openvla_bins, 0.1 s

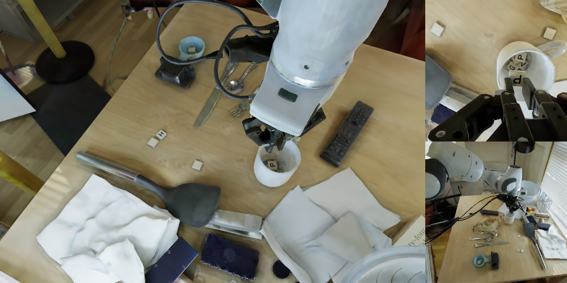R 110 4 512, -1 49 87, 97 -21 14, 18. Camera 596, 0 -47 -88

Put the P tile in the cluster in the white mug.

130 131 134 128 129 129 1
